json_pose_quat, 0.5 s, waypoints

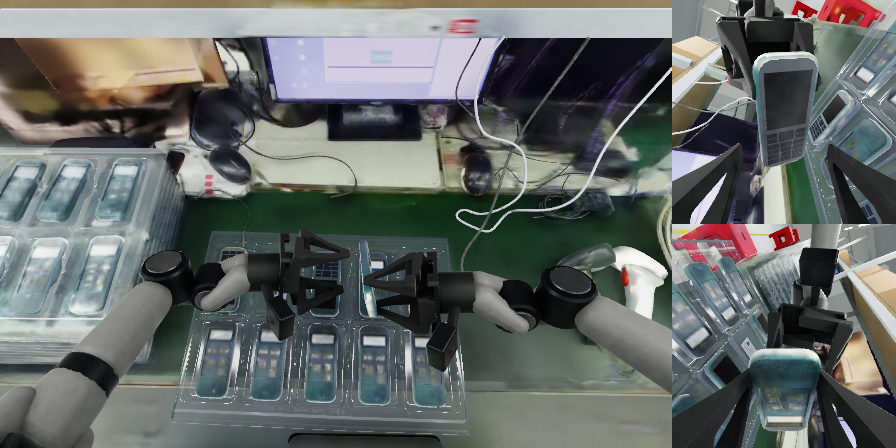R 373 28 166, 6 97 -24, 42 20 89, 52. L 412 80 152, 7 -98 -17, -44 12 -89, 70. Camera 194 78 700, 48 1 -88, 1 -100 -1
{"right": {"position": [0.373, 0.028, 0.166], "rotation": [0.107, -0.187, -0.766, -0.606], "gripper": 0.052}, "left": {"position": [0.412, 0.080, 0.152], "rotation": [0.119, 0.198, -0.740, 0.632], "gripper": 0.070}}

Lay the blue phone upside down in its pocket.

{"right": {"position": [0.375, 0.025, 0.169], "rotation": [0.123, -0.204, -0.721, -0.651], "gripper": 0.042}, "left": {"position": [0.414, 0.068, 0.154], "rotation": [0.147, 0.191, -0.698, 0.674], "gripper": 0.072}}
